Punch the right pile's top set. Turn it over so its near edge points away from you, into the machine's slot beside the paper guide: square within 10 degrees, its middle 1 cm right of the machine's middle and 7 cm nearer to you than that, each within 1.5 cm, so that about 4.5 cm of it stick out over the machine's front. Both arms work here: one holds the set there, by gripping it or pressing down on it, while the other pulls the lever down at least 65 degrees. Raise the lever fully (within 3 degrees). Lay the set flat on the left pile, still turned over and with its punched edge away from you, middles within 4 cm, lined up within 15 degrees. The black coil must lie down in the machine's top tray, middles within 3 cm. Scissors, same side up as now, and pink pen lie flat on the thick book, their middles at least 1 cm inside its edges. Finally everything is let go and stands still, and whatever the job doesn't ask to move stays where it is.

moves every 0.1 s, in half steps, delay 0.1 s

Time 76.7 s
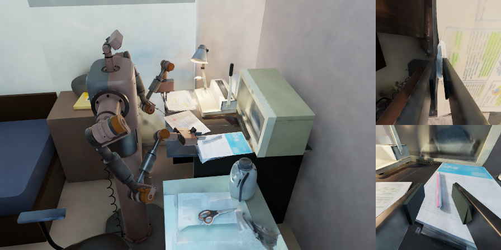C534 R524751579584531545547501412040e440755471 L458767714498600500596502526009e426751667

L502500500500500500518
L500500500500500500506
hold
hold
hold
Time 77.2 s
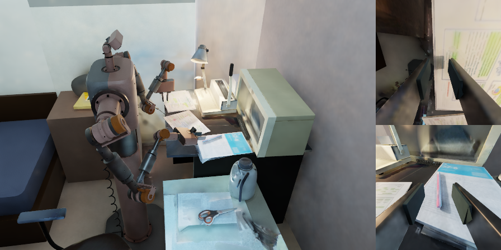C534 R524751580584531545547501412040e440755471 L458767714498600500596502526026e426750667

hold
hold
L524464487500502498505
L546428476501502494505
L568424461502504488500
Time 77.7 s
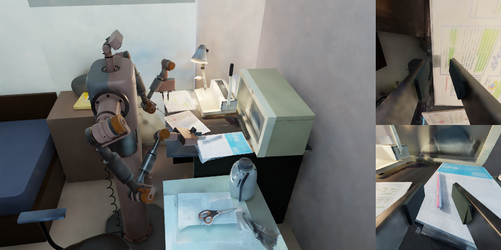C534 R524751580584531545547501412040e440755471 L461763712499600500597501526030e430749667

L577434450502506486500
L580440444502506486500
L582440444504506486500
L582440444504506486500
L580440444502506484500
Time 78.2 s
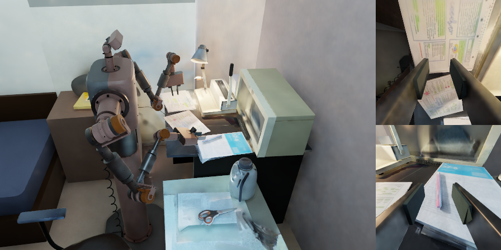C534 R524751580584531545547501412040e440755471 L481746699511599502597489522030e447740662

L580440444502506484500
L580440444502506486500
L580440444502506486505
L580440444504506486505
L580440442504506486500
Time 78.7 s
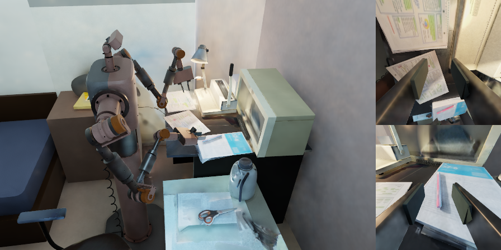C534 R524751580584531545547501412040e440755471 L501730685524597504596476518035e460730653

L578440444502506486500e533464482
L578440444502506486500e531466494
L578440444504508486500
L546464470503504490500
L513490490e503496504
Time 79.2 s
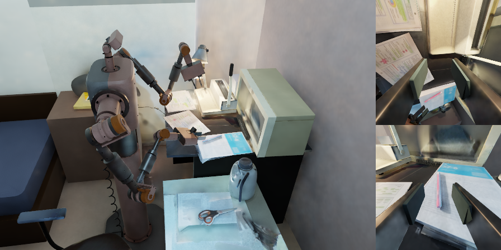C534 R524751580584531545547501412040e440755471 L521715671535593504593464512035e468721648

Le501502510
hold
hold
hold
R502492470496508512507
R504486442491514525507
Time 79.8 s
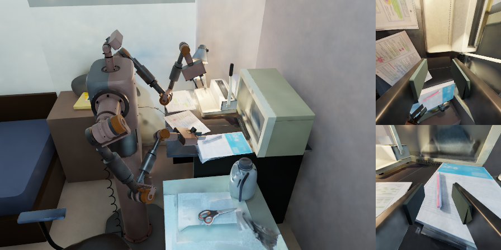C534 R524751578584533543546500411042e440755472 L522715670537593505592463512035e468720648

R504486456495512520500
R506480456496512518508
R506482438491514525508
R506484454495512520500
R508484453495512520507
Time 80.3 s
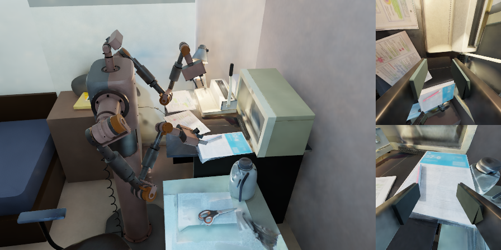C534 R526748564580552530535501406054e444754477 L522715670536593505592463512035e468720648

R506488440491514525507
R506486452496512518500e540486515
R508490453496510518505e546484502
R508496439491508523505
R509496445493508519500
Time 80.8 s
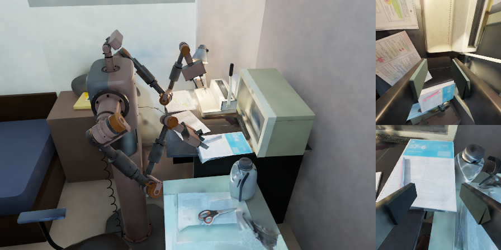C534 R526746551570569519526501403065e452751481 L522715670536593505592463512035e468720648

R511498445496502518500
R511504435493496519500e541486467
R510504437496498518500e539486463
R512506437496498518500
R513512433493496519500
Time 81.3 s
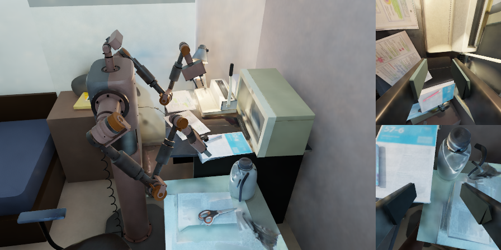C534 R529746535557581515527500404065e461748476 L522715670536593505592463512035e468720648

R512510439494496517500
R512510439496498518500
R511514433495498520500
R510514439496498518500
R512512439494496517500
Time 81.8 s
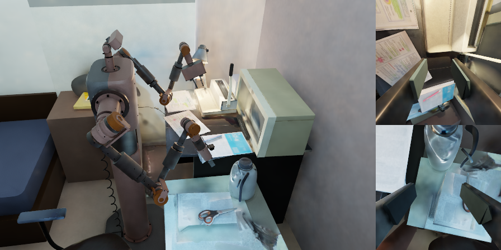C534 R531750519542590513531499405065e467745469 L522715670536593505592463512035e468720648

R513514431493496519500
R510512439496498518500
R510512439496498518500
R511514433493496519500
R510512439494498517500
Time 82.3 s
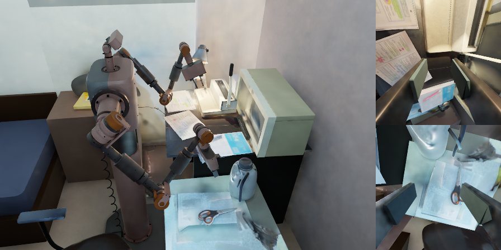C534 R534753503525596509536500407065e472741461 L522715670536593505592463512035e468720648

R510520441494498517500
R510530439493496521500
R507528444493496521500
R508538457496498512500
R507552463
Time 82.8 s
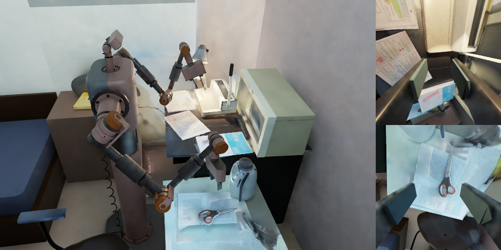C534 R536759488509599504539500408065e475738453 L522715670536593505592463512035e468720648

R502564472
R500568482
R500564486
R499554490
R499544492
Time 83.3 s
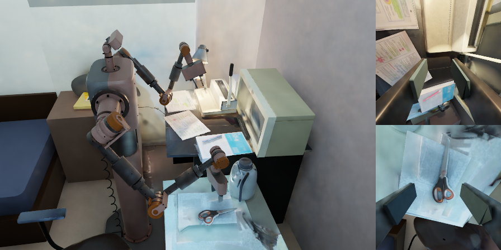C534 R537774483509600505539501408065e468741448 L522715670536593505592463512035e468720648

R499526496e490502487
R499520496e492500487
R499522494
R501520496
R500518498
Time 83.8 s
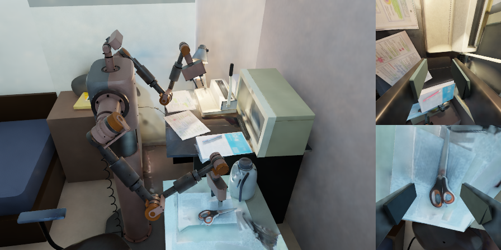C534 R537781482508600504539501408065e465742446 L522715670536593505592463512035e468720648

R500516498
R500516498
R499516496
R499516496
R500510498
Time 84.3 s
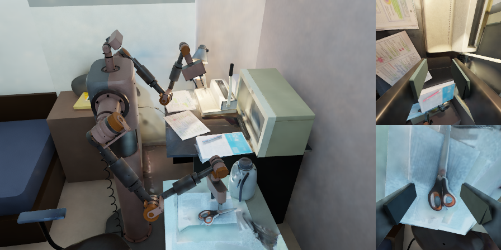C534 R537785481508600505539501408065e463743446 L522715670536593505592463512035e468720648

hold
hold
hold
R499522494500504500500
R496546487502508500500
R494558487
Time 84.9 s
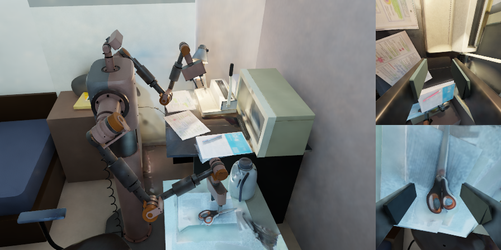C534 R537789480509600505538501407065e461744446 L522715670536593505592463512035e468720648

R495558491
R496548497
R496540499
R498528500
R498520500
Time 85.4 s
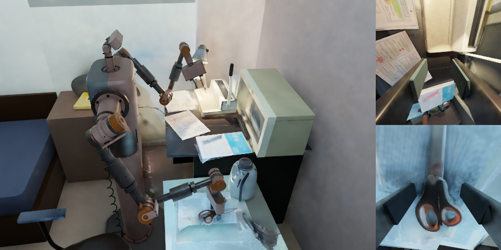C534 R537801478509600505535501406065e457746445 L522715670536593505592463512035e468720648

R500512500
R500504500
R500500500500500500494
R500502500500500500494
R500502500500500500488
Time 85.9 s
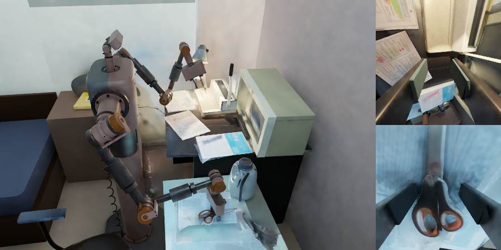C534 R537803478509600504535501406062e456746445 L522715670536593505592463512035e468720648

R500500500500500500488
R498500502500500500488
R498502502500500500488
R500502500500500500488
R500500500500500500494
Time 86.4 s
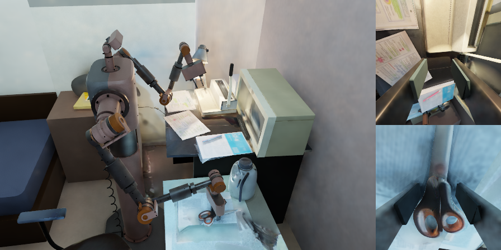C534 R537803477509600504535501406051e456746445 L522715670536593505592463512035e468720648

R500500500500500500494
R500500502500500500494
R500500502500500500504
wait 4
R500478500
R500456500
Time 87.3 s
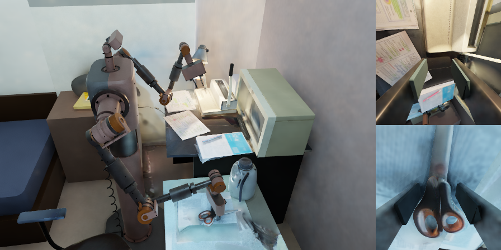C534 R537803478508600504535501406051e457746445 L522715670536593505592463512035e468720648

R500426498
R502404500
R504394499
R504390499
R504434499
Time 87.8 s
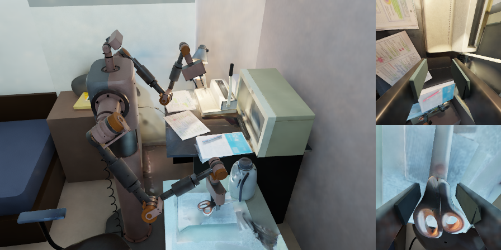C534 R536782479507600504536501407051e462743445 L522715670536593505592463512035e468720648

R504480499
hold
hold
R505458521
R508416543
R512402560
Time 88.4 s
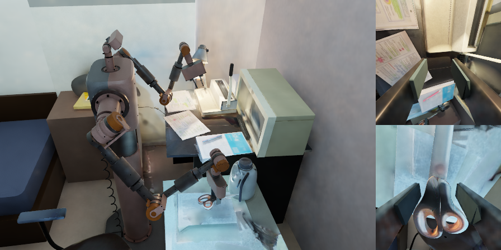C534 R536772480507600504535501406051e469740447 L522715670536593505592463512035e468720648

R513406566
R513434568500504498500
R511456568500506498500
R507468566500506500500
R507480541
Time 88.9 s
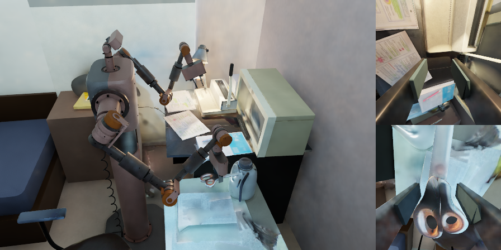C534 R539754497508600504532501405051e482733460 L522715670536593505592463512035e468720648

R506490545500506500500
R506494561500510500500
R507494572500508500500
R506496549
R506496547500506500500
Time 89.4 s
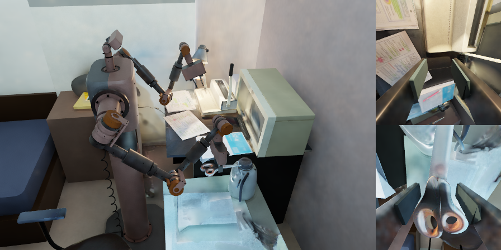C534 R540751512508600503526501403051e485731472 L522715670536593505592463512035e468720648

R506496561500510500500
R506496573500508500500
R504498549
R504498547500506500500
R508496562500510500500
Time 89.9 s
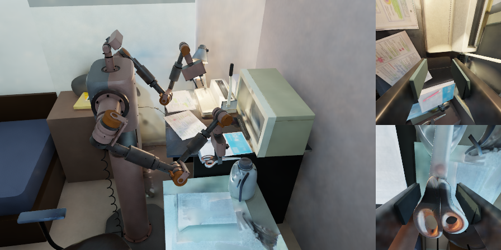C534 R542751526508600502518501402051e487728483 L522715670536593505592463512035e468720648

R509496572500508498500
R504498547
R504498547500506500500e509482525
R506496561500510500500e511472536
R509494570500510500500
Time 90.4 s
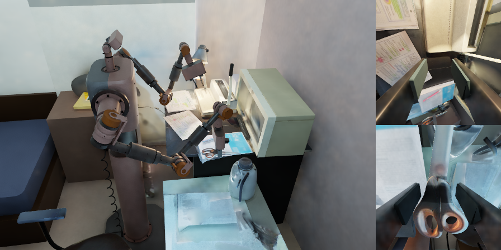C534 R543750540508600502510501400051e488723493 L522715670536593505592463512035e468720648

R504496547
R504498547500504500500
R506500561500508500500
R507500572500510500500
R504498547500506500500e511472524
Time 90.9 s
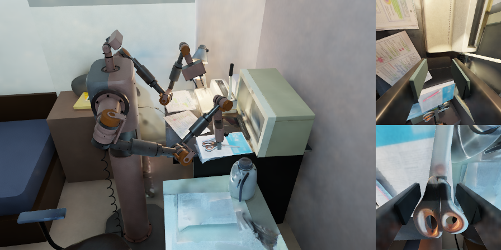C534 R545750555508600501502501400051e489717503 L522715670536593505592463512035e468720648

R503520535500504500500e507486511
R505542539500504500500
R502550527
R499552508
R498540500
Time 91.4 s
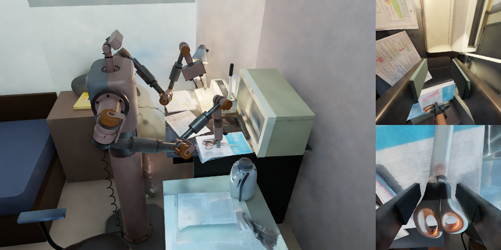C534 R545757565508600501499502400051e489715508 L522715670536593505592463512035e468720648

R500526498
R500512500e505500491
Re507498491
R503502496498500500514
R502500498498500500510
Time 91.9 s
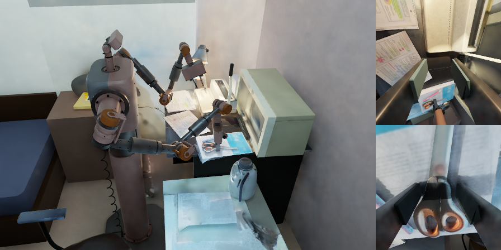C534 R545762565508600501499501400055e488716507 L522715670536593505592463512035e468720648

R500500498
hold
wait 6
R500476500
R498450500
R488432484
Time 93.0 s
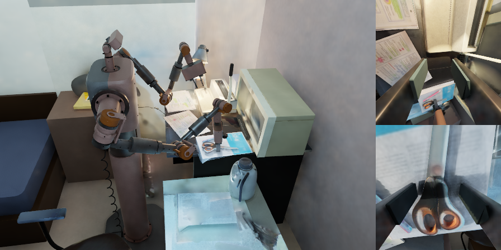C534 R545760564508600499499499400062e489716507 L522715670536593505592463512035e468720648

R478426469
R471424460
R468424455
R466424455
R466424453e520488470
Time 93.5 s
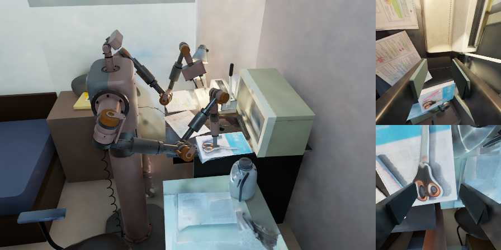C534 R538741555508600499499499400062e492714503 L522715670536593505592463512035e468720648

R481456473e517490478
R499486492
hold
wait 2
L508498499e502498502
L531496492504504499500e505496507
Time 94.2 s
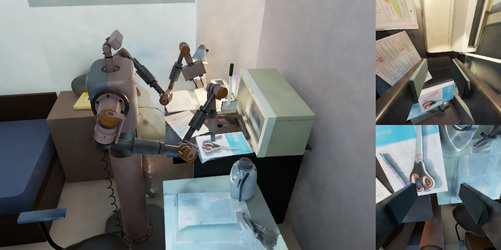C534 R535732550508600500498500400062e494712500 L522715670536593504592463513035e468720648

L561494480509508495500e507494509
L589494466509510491500e511490512
L610500450512514489500e512488516
L622510436512516489500e514484518
L626524420509514491500e515482520
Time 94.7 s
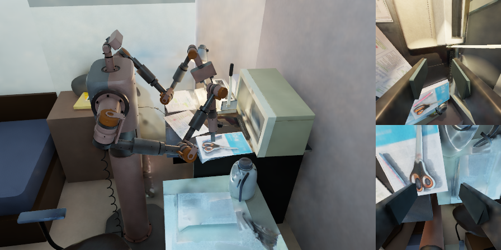C534 R535732550508600500498500400062e494712500 L543714661544590508590456502035e471718651

L623542410505514493500e517480522
L614562404503514494500e517478522
L599580410500510498500e517478522
L585596421498506500500e517476522
L569606435496502501500e515478520
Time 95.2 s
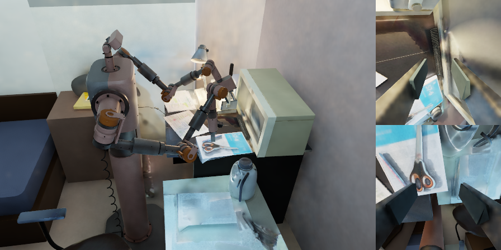C534 R535732550508600500498500400062e494712500 L574728637550587504587451493035e475713657

L554608455496500503500e514480518
L542604473496496503500e512480518
L532592490494492503500e510484515
L524576501496492503500e509486511
L517556508498494502500e507490509
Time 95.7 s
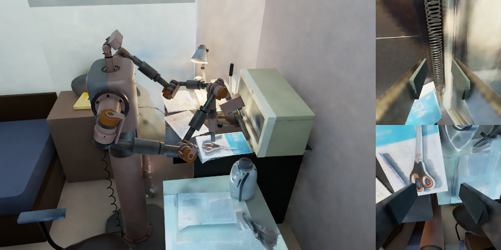C534 R535733550508600500498500400062e494712500 L586754628548588501588452500035e478708661

L507534507e503496506
L501514504e499500504
hold
hold
hold
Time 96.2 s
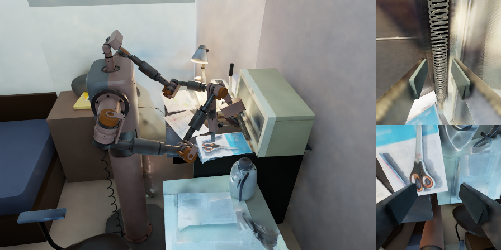C534 R535733550508600500498500400062e494712500 L588760629547588501588453502035e478707662

hold
L502502500
L504502501500498500500
L504502501
L504504501e506486513
L504504501e508484517
L504504501
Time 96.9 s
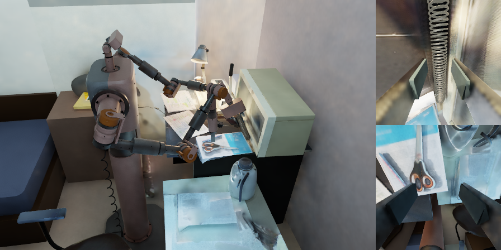C534 R535733550508600500498500400062e494712500 L588761629547588501588453503035e479705663

L504502503500498500500
L502502500
L502504498e507486511
L504504501e508484513
L504502501
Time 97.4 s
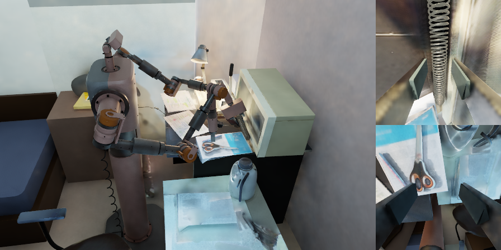C534 R535733550508600500498500400062e494712500 L589762628547588501588453504035e480703664

L504502503500498500500
L504504501
L504504501
hold
L504502501
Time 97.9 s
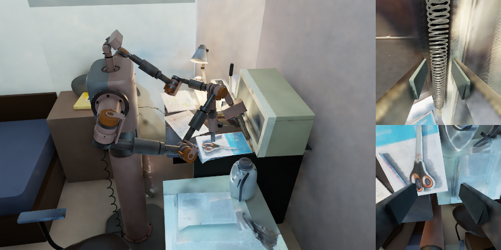C534 R535733550508600500498500400062e494712500 L590763630547588502588453504035e481702665

L504504501500498500500
L504504501
L504502499e506488503
L504502499e505490505
L504502503
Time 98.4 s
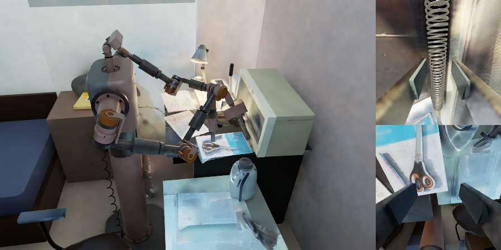C534 R535733550508600500498500400062e494712500 L591763629547588502588453505035e482701664

L502504502
L502504500
L502504500
L504504501
L504504501
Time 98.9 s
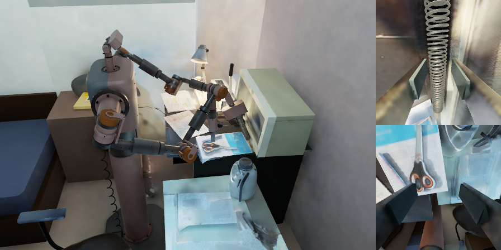C534 R535733550508600500498500400062e494712500 L591764630547588502588453506035e482700664

L502504500
L502504500
L502504500
L502504500
L504504499
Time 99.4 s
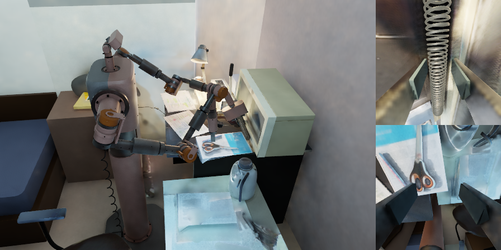C534 R535733550508600500498500400062e494712500 L592766630547588502588453506035e482700663

L504504501
L502504500
L502504500
L500500500
L500500500
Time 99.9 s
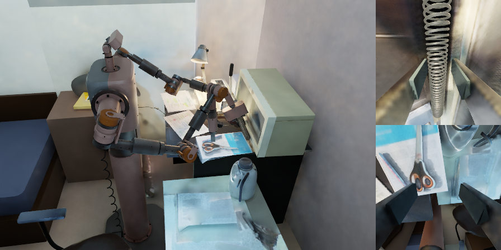C534 R535733550508600500498500400062e494712500 L592766630547588503588453506035e482699662

hold
hold
L502502500500500500495
L504506501500500500495
L502504500500500500491
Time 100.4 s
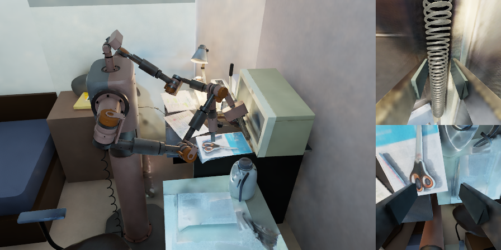C534 R535733550508600500498500400062e494712500 L592767630547588502588453505032e482699662

L500502500500500500492
L500500500500500500495
L500500500500500500495
L500500500500500500495
L498486500500500500505
L498470500
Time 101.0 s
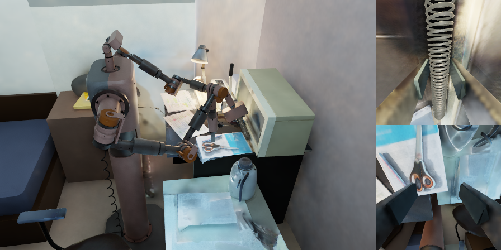C534 R535733550508600500498500400062e494712500 L592767630547588502588453505029e482699662

L496444499
L494422499
L460420501
L423426504
L407432504
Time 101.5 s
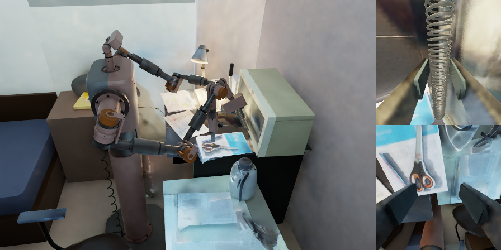C534 R535733550508600500498500400062e494712500 L586750629547588502588452506029e482698669

L407434504
L407432504
L406430506
L407432504
L407432504e489518509
